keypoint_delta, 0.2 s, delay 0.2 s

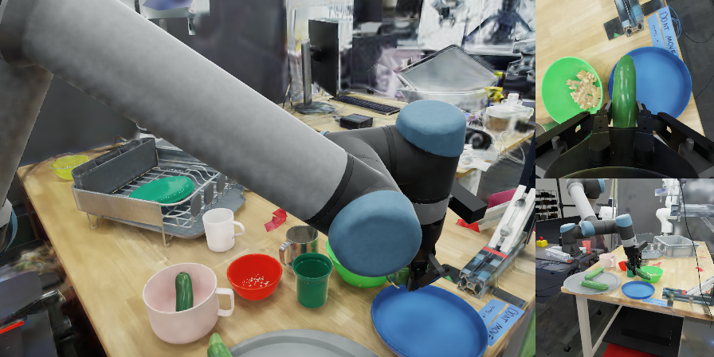R 207 411 485, 8 96 25, 37 21 -91, 34. Camera 521, -2 42 90, 100 5 0

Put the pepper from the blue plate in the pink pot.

R385457507466494504421498507
